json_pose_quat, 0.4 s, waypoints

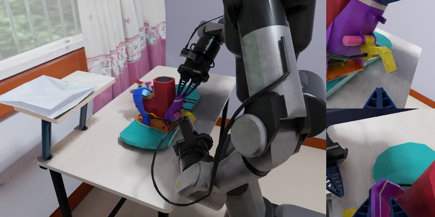R 222 6 166, 19 74 -64, 97 -25 0, 18. L 157 75 71, 41 -91 -1, -85 -38 37, 0. Camera -64 816 601, 35 -79 -50, -91 -41 0
{"right": {"position": [0.222, 0.006, 0.166], "rotation": [0.260, -0.717, -0.554, -0.334], "gripper": 0.018}, "left": {"position": [0.157, 0.075, 0.071], "rotation": [0.488, 0.657, -0.269, 0.508], "gripper": 0.000}}

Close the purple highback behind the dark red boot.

{"right": {"position": [0.223, 0.005, 0.165], "gripper": 0.017}, "left": {"position": [0.173, 0.029, 0.083], "rotation": [0.488, 0.655, -0.271, 0.509]}}
